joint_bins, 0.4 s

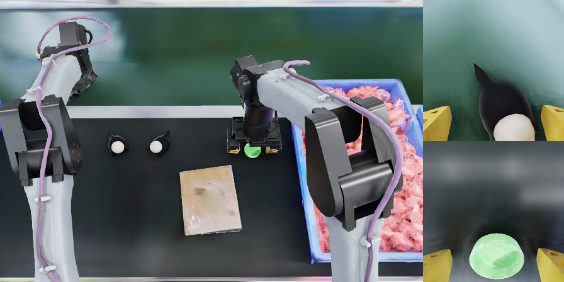R joints 19 127 96 -60 0 18, 393 -95 14, -1 0 -100, 1 -100 0, 65. L joints 9 157 136 -42 -26 -37, 598 395 -6, 35 49 -80, 80 -60 -2, 71. Camera -2 -2 702, 52 0 -86, 0 -100 0

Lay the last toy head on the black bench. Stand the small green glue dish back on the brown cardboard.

128 128 128 128 129 128 148 128 130 131 126 128 126 165
